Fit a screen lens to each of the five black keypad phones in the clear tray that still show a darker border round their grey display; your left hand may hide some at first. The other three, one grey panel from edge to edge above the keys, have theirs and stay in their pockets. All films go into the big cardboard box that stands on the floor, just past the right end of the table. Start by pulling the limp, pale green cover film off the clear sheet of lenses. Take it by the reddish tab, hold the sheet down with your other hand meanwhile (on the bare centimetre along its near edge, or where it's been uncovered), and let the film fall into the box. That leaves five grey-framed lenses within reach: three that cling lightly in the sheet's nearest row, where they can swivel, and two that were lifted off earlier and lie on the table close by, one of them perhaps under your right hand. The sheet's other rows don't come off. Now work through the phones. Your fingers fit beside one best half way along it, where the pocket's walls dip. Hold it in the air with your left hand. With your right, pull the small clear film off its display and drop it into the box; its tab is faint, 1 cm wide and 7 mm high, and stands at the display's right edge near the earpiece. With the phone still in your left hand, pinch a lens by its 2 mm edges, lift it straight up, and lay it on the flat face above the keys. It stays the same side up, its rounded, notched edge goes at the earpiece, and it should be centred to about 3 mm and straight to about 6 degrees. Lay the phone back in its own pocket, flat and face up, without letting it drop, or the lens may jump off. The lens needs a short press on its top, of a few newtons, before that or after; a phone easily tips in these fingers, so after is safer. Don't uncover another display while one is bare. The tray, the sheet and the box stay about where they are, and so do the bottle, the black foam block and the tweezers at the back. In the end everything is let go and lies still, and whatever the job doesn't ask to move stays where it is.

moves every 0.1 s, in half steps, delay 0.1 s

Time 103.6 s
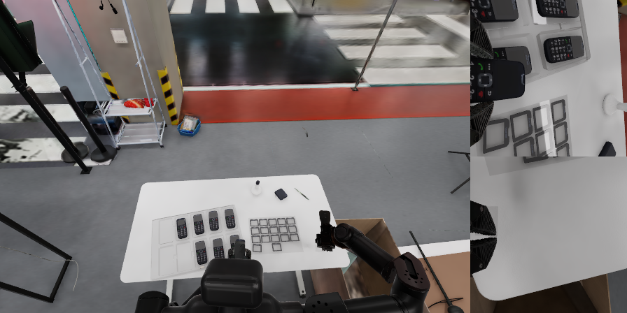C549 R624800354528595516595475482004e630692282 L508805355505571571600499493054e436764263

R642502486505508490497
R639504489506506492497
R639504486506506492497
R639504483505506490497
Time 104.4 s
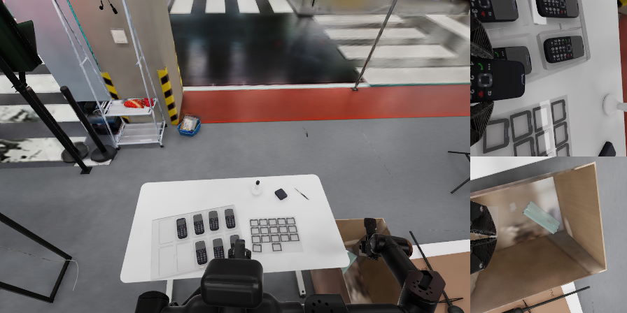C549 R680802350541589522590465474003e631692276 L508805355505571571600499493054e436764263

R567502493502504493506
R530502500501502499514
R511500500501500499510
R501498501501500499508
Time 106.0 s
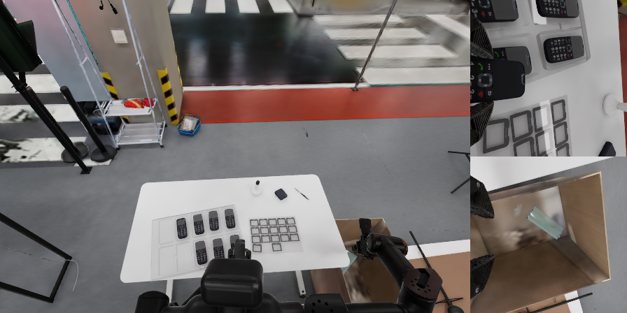C549 R662804350535592519593469478057e630692278 L508805355505571571600499493054e436764263

R359510518492488512506
R359510518492488512500
R359510518492488512500
R359510515492490512500
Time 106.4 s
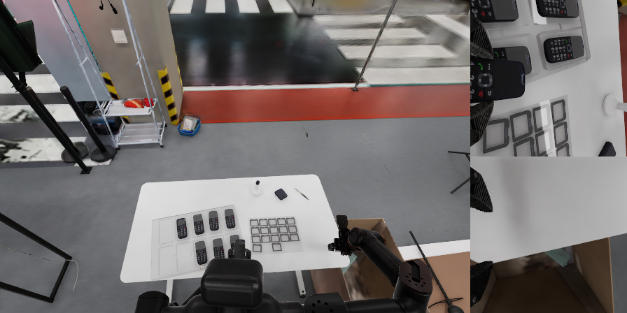C549 R633807353526595515596476487062e629693283 L508805355505571571600499493054e436764263

R361510517492490512500
R362510515492488512500
R364510514492488512500e478538547
R362512512491490511500e474544548
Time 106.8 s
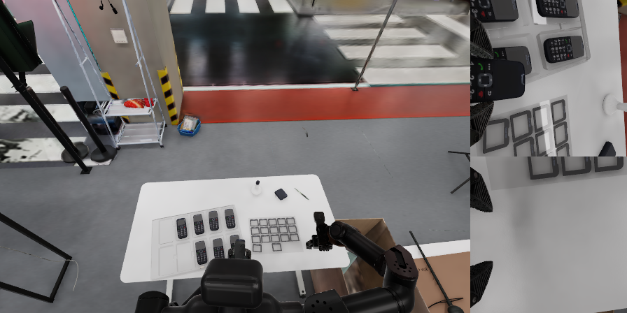C549 R605808357517598511599484495062e626697293 L508805355505571571600499493054e436764263

R357516509491490514500
R358514511491488514500
R362512512492490512500
R378510515494492511500
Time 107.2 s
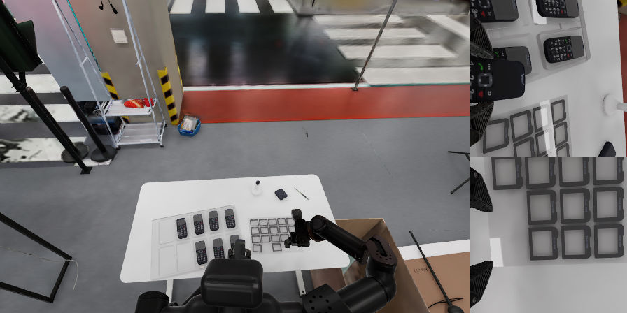C549 R576811359506600505600493502062e619704304 L508805355505571571600499493054e436764263

R393510511494492508500
R432506508497496506500e471530527
R460504504e483524511
R487504501
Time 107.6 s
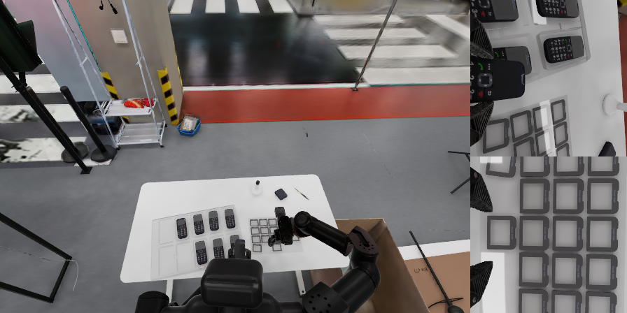C549 R560812360502600503600498506062e613709311 L508805355505571571600499493054e436764263

R493502501
hold
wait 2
R500510500
R500518503
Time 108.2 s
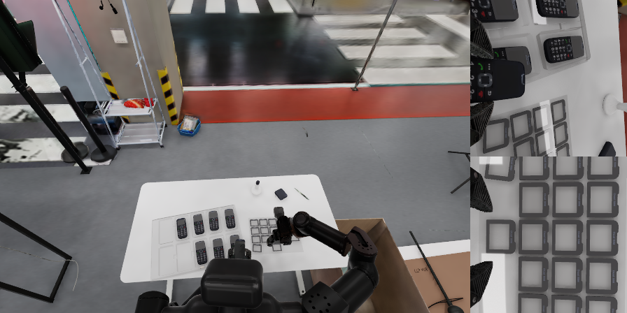C549 R559813360502600503600498506062e612711312 L508805355505571571600499493054e436764263

R500528503
R503536503
R503530500
R501520499
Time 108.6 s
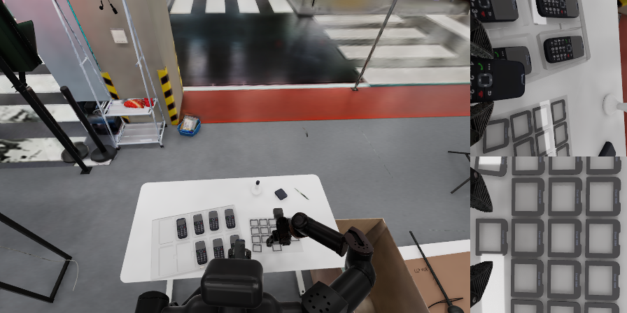C549 R559818361502600503600498506062e610712312 L508805355505571571600499493054e436764263

R499510499
R500506497
R501502499499500501477
R501502499499500501477
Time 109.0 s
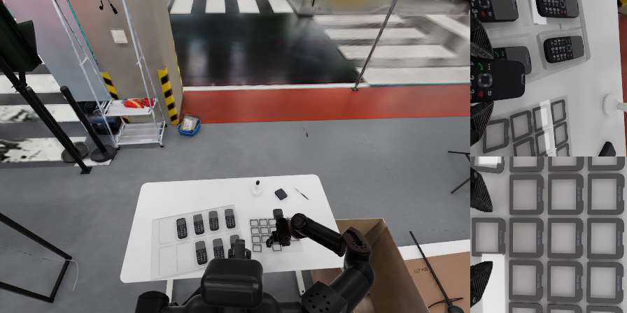C549 R559819361501600503600499506058e610713313 L508805355505571571600499493054e436764263

R501500499499500499482
R504504496499500499492
R503506494499498499493
R503506494499498499493
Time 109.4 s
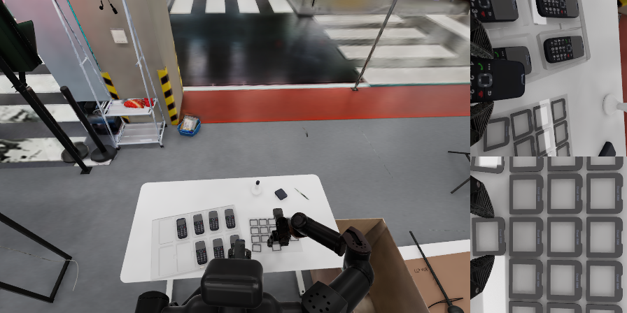C549 R559819362501600503600499505048e610713313 L508805355505571571600499493054e436764263

R503506494499500499493
R504502496
R503498497
R503488500
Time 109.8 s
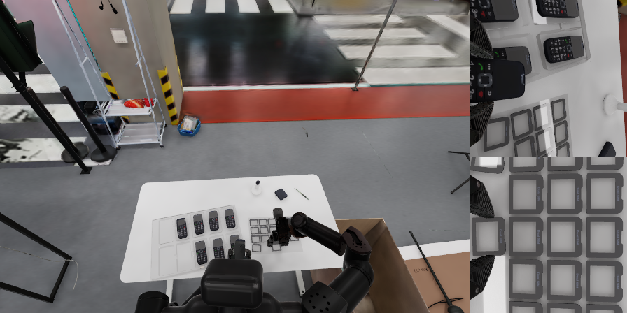C549 R559819362501600502600499505048e610713313 L508805355505570571600499493054e436764263

R500478503
R500472506
R498472507
R500462506
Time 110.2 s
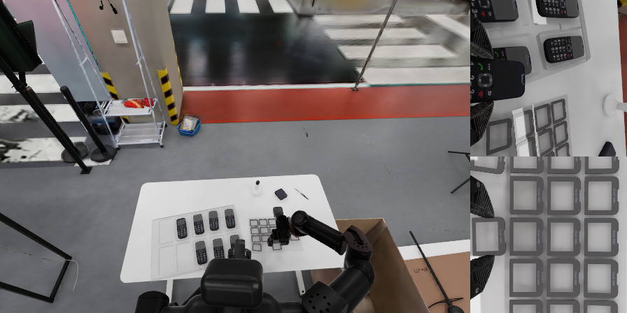C549 R559814362502600502600498505048e610711313 L508805355505570571600499493054e436764263

R500454503
R501466504
R500482503
R500494500
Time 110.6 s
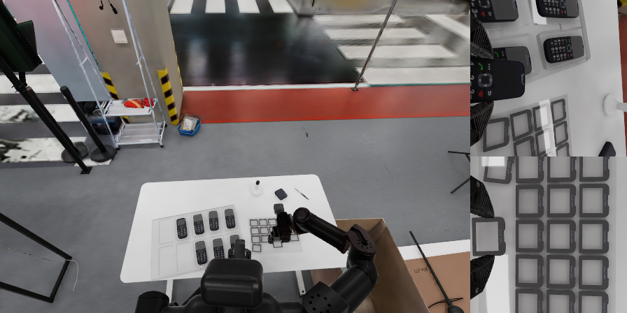C549 R559808362502600502600498505048e611709313 L508805355505570571600499493054e436764263

hold
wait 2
R486494499
R470490497501502501490
R432480497501508501490
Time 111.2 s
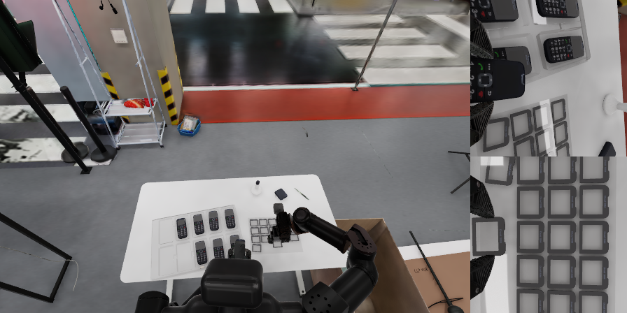C549 R556807362502600502600498504048e610709314 L508805355505570571600499493054e436764263

R405474495500512500490
R384472489500512503490
R384472489500512503490
R390478490501508501490
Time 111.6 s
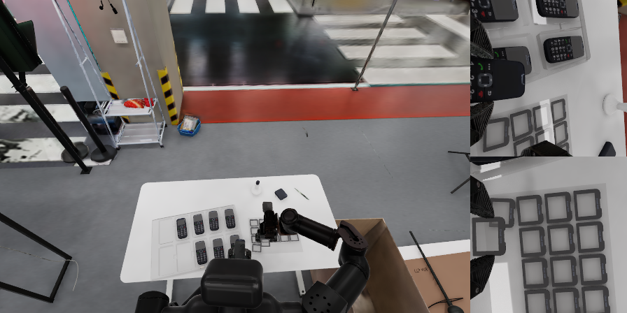C549 R536801361502600502600498494048e603712319 L508805355505570571600499493054e436764263

R394484494501506501490
R403494494
R408502497
R431506498e448492535
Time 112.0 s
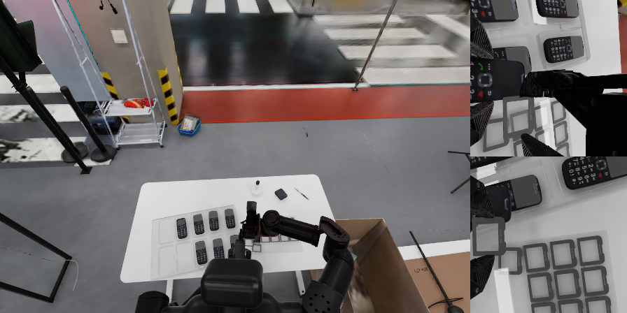C549 R516799361501600503600499491048e593715326 L508805355505570571600499493054e436764263

R446506498e458480531
R477506505
R491512502
R501518501
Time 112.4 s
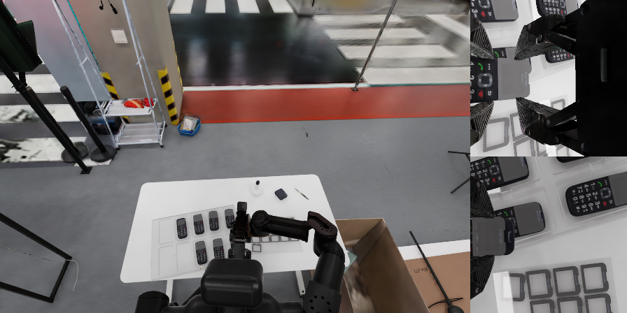C549 R509800361501600503600499491048e586714330 L508805355505570571600499493054e436764263

R500520497e495482510
R500516497e497476511
R506506503
hold
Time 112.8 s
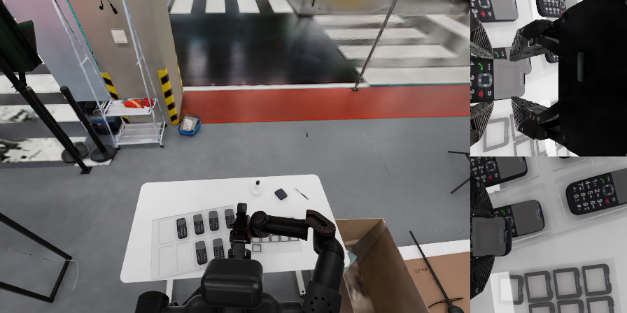C549 R509803361501600503600499491048e585712331 L508805355505570571600499493054e436764263

hold
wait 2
R500502503
R500504503
R501504501500500500514
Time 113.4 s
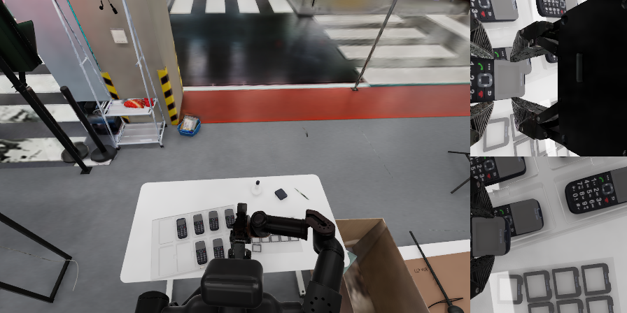C549 R509803361501600503600499491048e585712332 L508805355505570571600499493054e436764263

R500502500500500500514
R501502499500500500511e500492503
R501502499500500500505e500492503
hold
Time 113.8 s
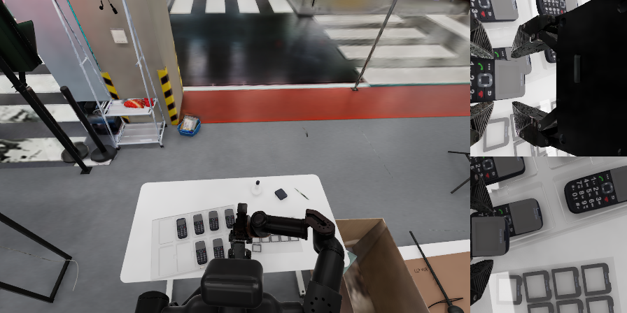C549 R509804361501600503600499491060e585711332 L508805355505570571600499493054e436764263

hold
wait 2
R499492501
R499484501
R504472504 Le491498514
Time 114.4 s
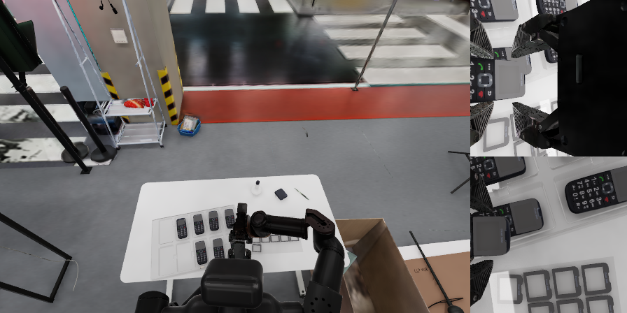C549 R509803361501600502600499491060e586710332 L508805355505570571600499493054e435764263

R511464509 Le489498515
R543472512e536464494 L487502501501498501490
R572482513e555464483 L477502499
R604488516 L449502495499494501490
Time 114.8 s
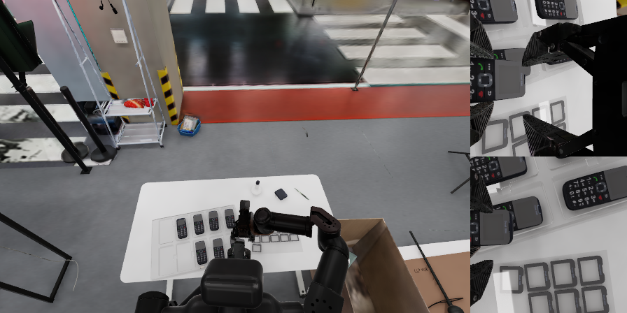C549 R517797362501600503600499491060e592706330 L506805355504570571600500494054e432764263

R613488513 L428502495499490499490
R607490513 L407502493500488500490
R594492511 L396502493500488500490
R559494508 L393502493499488499490
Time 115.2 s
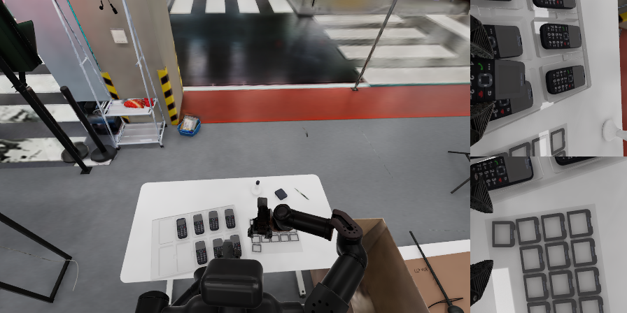C549 R537795364501600503600499491060e603701324 L489805354499570571600500501054e422761258

R534496507 L391502494499486499490
R510498502 L391500494500486500490
R507500502 L393502493499486501490e444466459
L393502493499486501490e447464459
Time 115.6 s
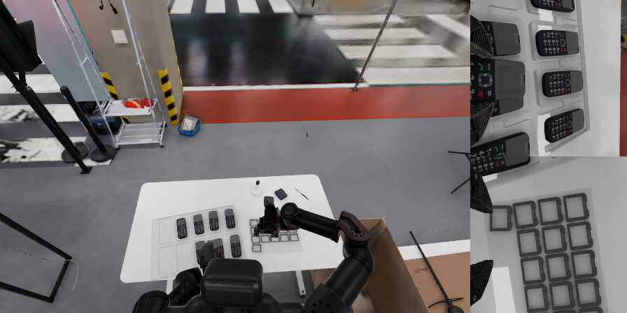C549 R541795365501600503600499491060e606700321 L467805353493570571599500510054e408755251

L391502491499486499490
L391502491500486500490
L391502491500486500490
L408506492499490499490
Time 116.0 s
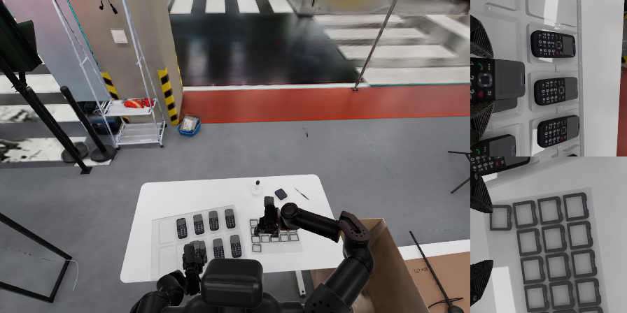C549 R541795365501600503600499491060e606700321 L445806352487570570598499520054e398747245

L421508494499490501490
L452524495499492501490
L475538496
L490542495
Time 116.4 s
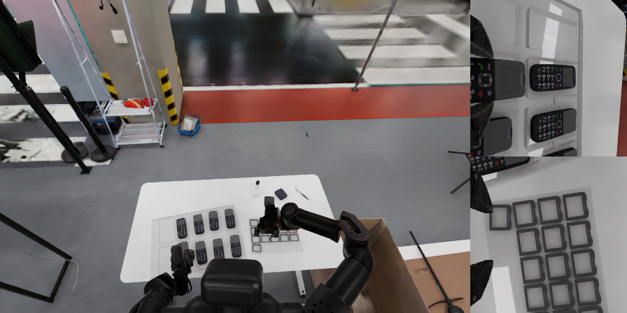C549 R541795365501600503600499491060e606700321 L434809352483570570597500524054e394742241

L496540496
L502532496
Re498490504 L500524500
Re498488504 L501512501
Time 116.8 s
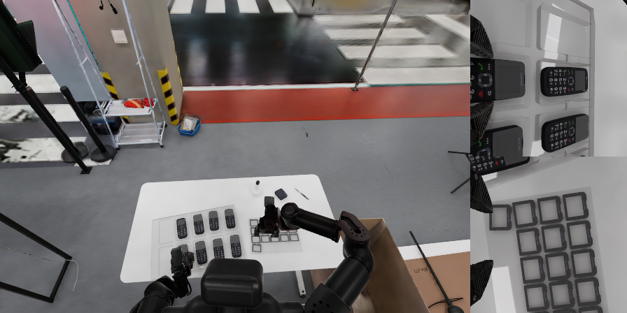C549 R542795365501600503600499491060e606699321 L433816351483570569597500524054e395743241

L501506501
R496500498 L501504501499498499514
L503502500499498499511
L501502499499500499508
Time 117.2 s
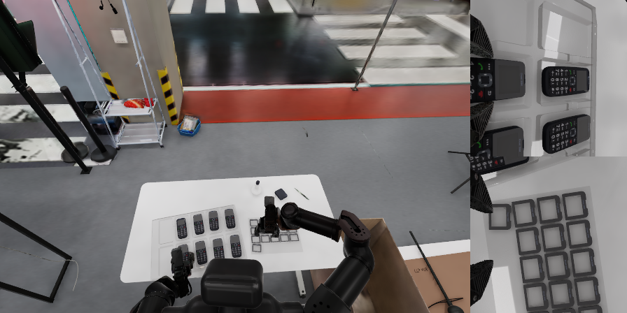C549 R542795365501600503600499491060e606698321 L433816351483570569597500524060e395743241

hold
hold
hold
hold
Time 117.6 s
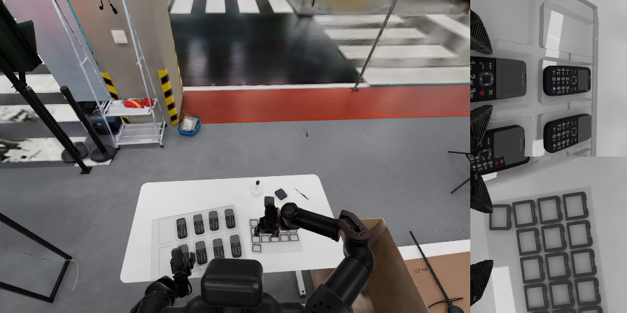C549 R541795365501600503600499491060e606698322 L434816351483571569597499524063e395743241

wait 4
L500494500
L500488500
L501472501
L500462500
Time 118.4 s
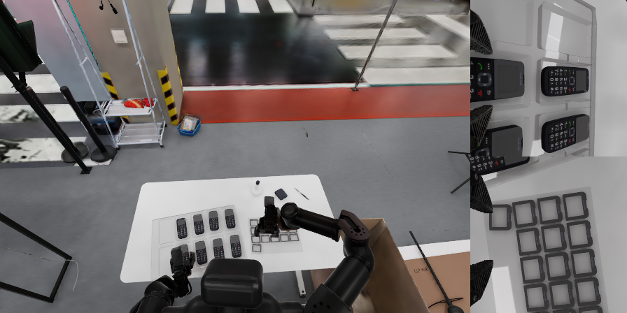C549 R541795365501600503600499491060e606698322 L433814351483571568597499524063e394743242

L500468506501500501485
L498480510501500501485
L496494520500500500466
L492500529500500500473
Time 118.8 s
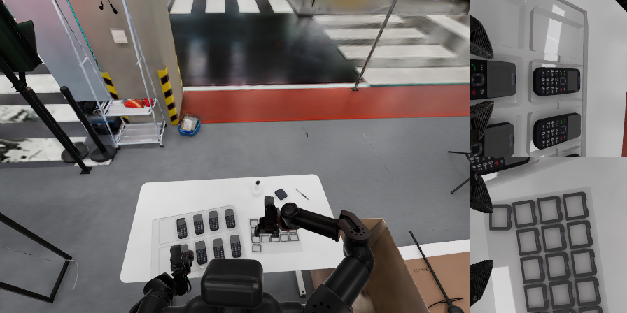C549 R541795365501600503600499491060e606698322 L433810353483571568597500524045e393742243

L493502525500500500476
L496502517501500499487
L500506508501500499493
L498508504
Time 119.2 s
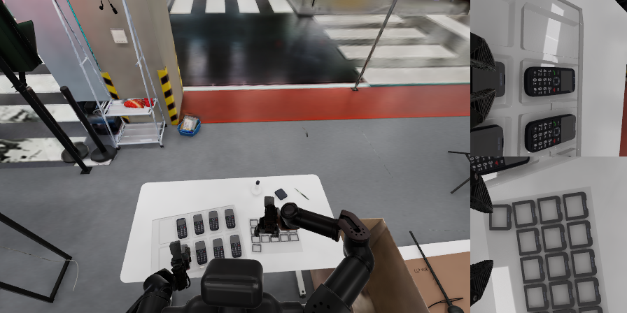C549 R541795365501600503600499491060e606698322 L432811357483571569597500525021e394743245

L501512501
L503514500
L503512500
L503510500
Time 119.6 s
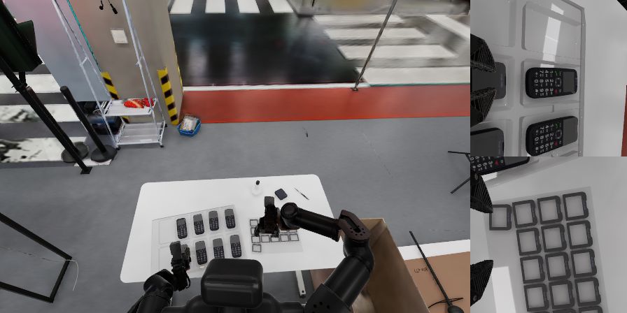C549 R541795365501600503600499491060e606698322 L431813357483570569597500525021e394744245

L503508497
L503506494
L503506494
L503506494
L503506494
L503506494
L502506496
L502506496
L502506496
L502504496
L502504496
L502504496
L502504496
L502504496
L502504496
L502504496
L501502499
L500500500
L499494501
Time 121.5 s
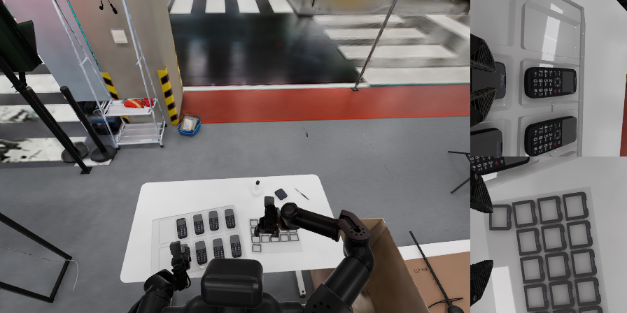C549 R541795365501600503600499491060e606698322 L431813358483570569597499525021e394744245

L497488503
L495478513499502501517
L493470522501500501517
L486468562504500502531
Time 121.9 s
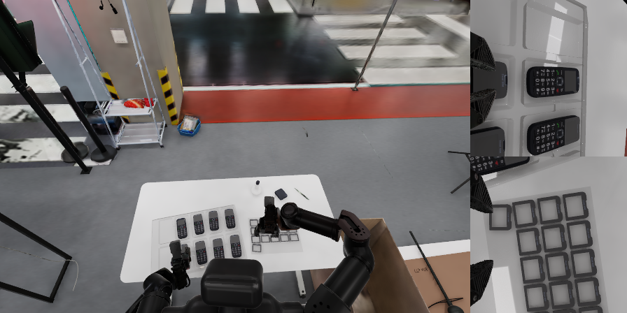C549 R541795365501600503600499491060e606698322 L431811358483572568597500524032e394745248

L481476588504500502524
L473474612506498503524
L475476615504498502515
L482476590504498499509
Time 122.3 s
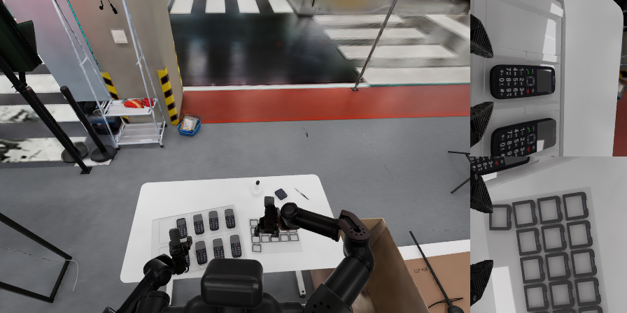C549 R541795365501600503600499491060e606698322 L428809376483572568597500524061e396748259

L486480562
L493488531
L495490515
L498492507
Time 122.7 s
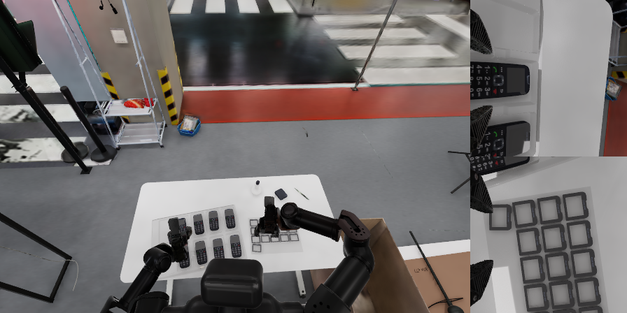C549 R541795365501600503600499491060e606698322 L426808383483571568597499525064e397749266

L500492506
L498492507
L498492507
L498492504
L500494503
L500496503
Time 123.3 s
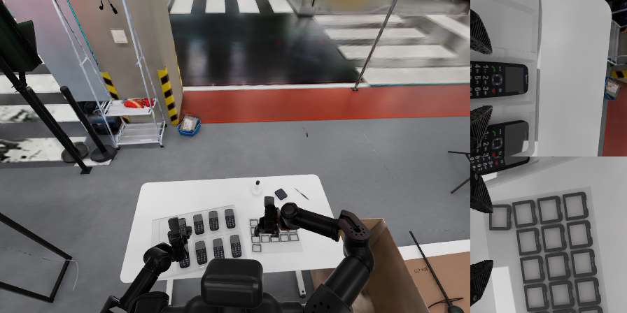C549 R541795365501600503600499491060e606698322 L426807383483571568597499525064e397749266

hold
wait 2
L497506506
L495512510
L495526518
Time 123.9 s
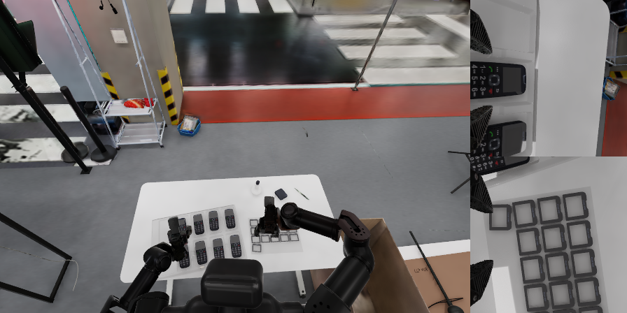C549 R541795365501600503600499491060e606698322 L426808385483571569597499525064e398749267

L495536527
L495538524
L495534518
L498526510
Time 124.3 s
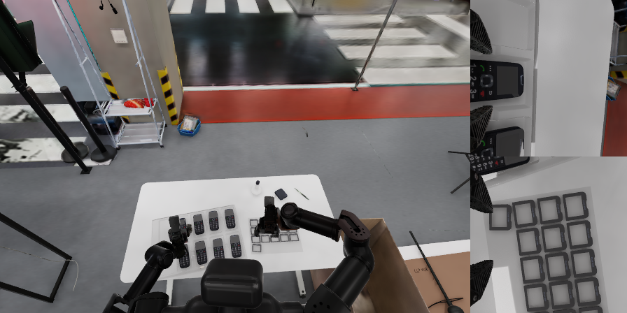C549 R541795365501600503600499491060e606698322 L424814389483571569597499525064e400751270

L498520507
L500510503
L500504500
L501504499500500500466
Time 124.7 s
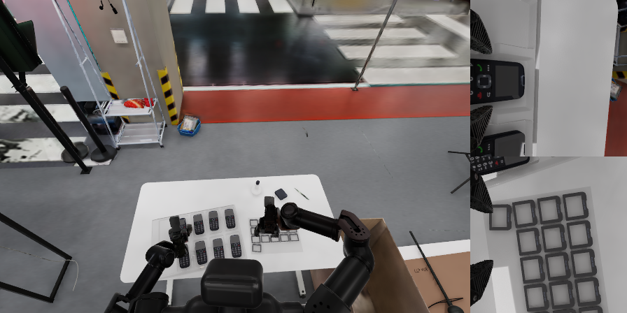C549 R541795365501600503600499491060e606698322 L424816390483571569597499525064e401751271

L501504499500500500466
L501504499500500500473
L501504499500500500478
L501504499500500500478
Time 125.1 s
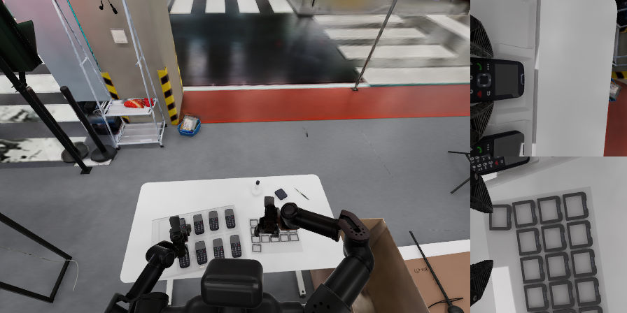C549 R541795365501600503600499491060e606698322 L424816391482570569597499525054e401751271

L501502499499500501478
L501494499
L501486499
R500500500500500500479 L500466500
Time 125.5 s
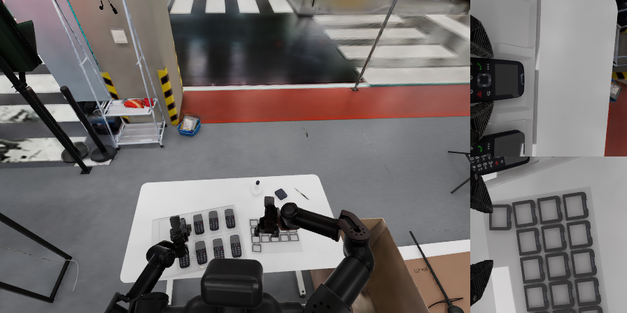C549 R541795365501600503600499491060e606698322 L425816390483571568597500525054e401751271

R500500500500500500479 L497448503
R500500500500500500461 L510446499
R500500500500500500471 L524454491503502500490
R500500500500500500482 L564472472501508499490
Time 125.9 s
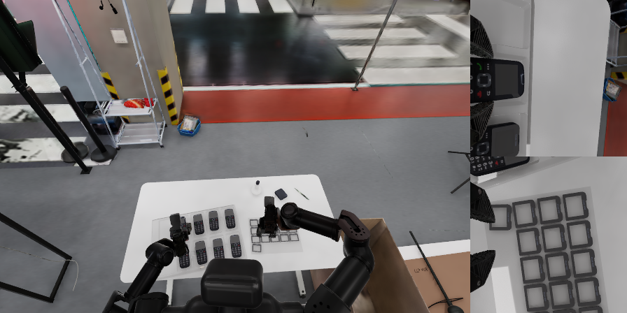C549 R541795365501600503600499491023e606698322 L428808388483571568597500524054e400751270

R500500500500500500493 L588484457503510500490
L613494445501514499490
L616494443501512499490
R492500500 L614492444501512499490
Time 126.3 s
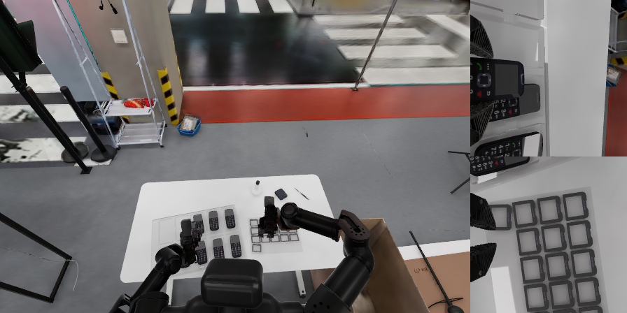C549 R541795365501600503600499491017e606698322 L447806378488571570599500517054e405754267

R480500499500498500500 L619494443501514499490
R453500497 L614492444500512500490
R432500494500496500500 L617494441499512499490e557526483
R406500492499492501500 L617492444501514499490e559524481
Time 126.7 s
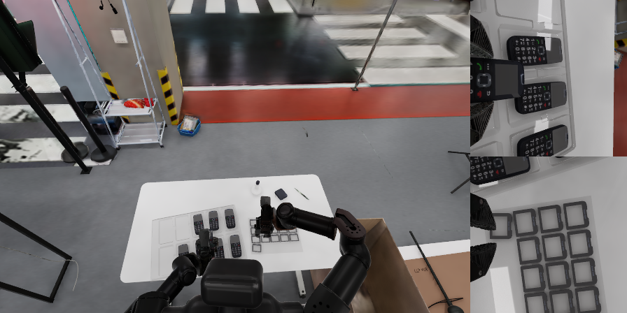C549 R533795365501600503600499492017e600699326 L471806367494571570600500508054e414758263

R394500491499492499500 L616494443501512499490
R390500492499494499500 L601494448500510500490
R393500493500494500500 L591494454499510499490
R414502495500494500500 L552496474500506500490
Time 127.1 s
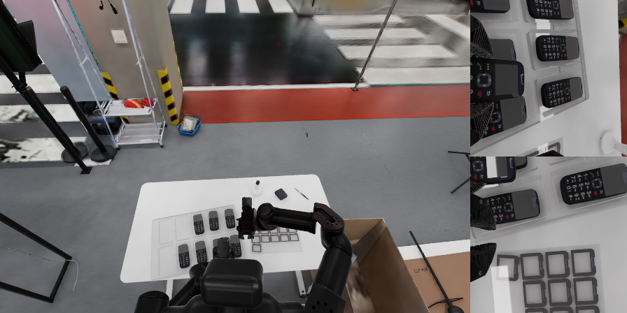C549 R511794363502600502600498497017e587702333 L492805356500571571600500500054e424762261

R432502494 L523496490
R463502501 L503498500
R482500501
L497496503
